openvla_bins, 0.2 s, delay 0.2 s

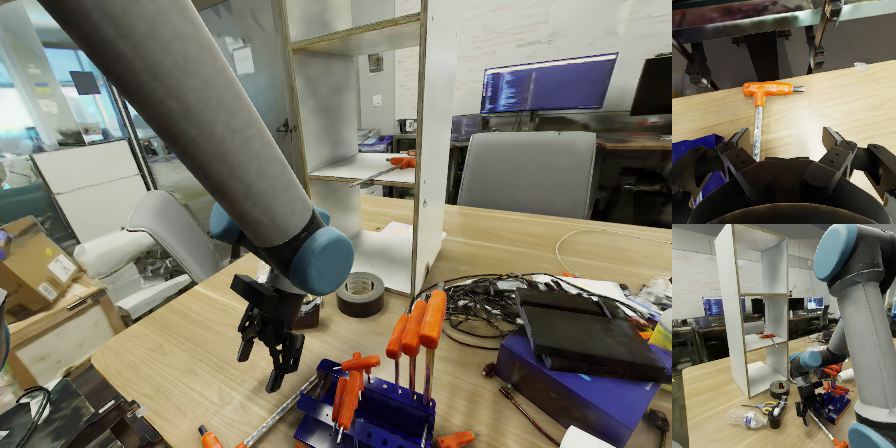R -138 257 479, -32 95 -4, -74 -22 64, 85. Camera 496, -8 -91 -42

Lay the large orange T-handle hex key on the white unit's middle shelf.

133 131 122 125 130 126 132
